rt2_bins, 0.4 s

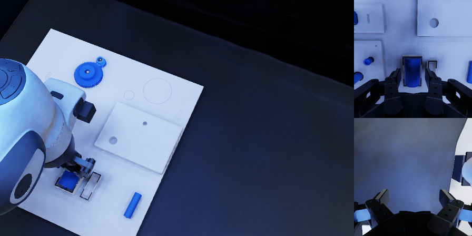R 322 -254 298, -3 0 -100, -100 0 3, 85. L 330 247 64, 0 -1 -100, -7 -100 1, 42. Camera 196 -13 787, 37 13 -92, 33 -94 0

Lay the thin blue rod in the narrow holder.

0 128 128 128 128 128 128 0 124 95 133 128 128 128 134
